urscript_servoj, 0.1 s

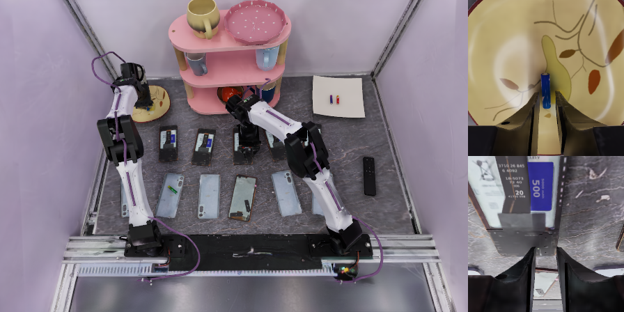R joints 37 140 121 -71 1 37, 339 -16 26, 0 0 -100, 1 -100 0, 23. L joints 10 145 127 -40 -1 0, 578 412 28, 51 10 -85, 18 -98 -1, 17. Camera -166 -2 989, 46 4 -89, 0 -100 -4
servoj([0.6431, 2.4475, 2.1124, -1.2384, 0.0178, 0.6466]) # right
rq_move(187) # right
servoj([0.1803, 2.5382, 2.2151, -0.6908, -0.0156, 0.0051]) # left
rq_move(203) # left

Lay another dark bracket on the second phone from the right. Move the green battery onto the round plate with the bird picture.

servoj([0.6437, 2.4472, 2.2128, -1.3409, 0.0212, 0.6482]) # right
rq_move(188) # right
servoj([0.1564, 2.4921, 2.3119, -0.8389, -0.0490, -0.0796]) # left
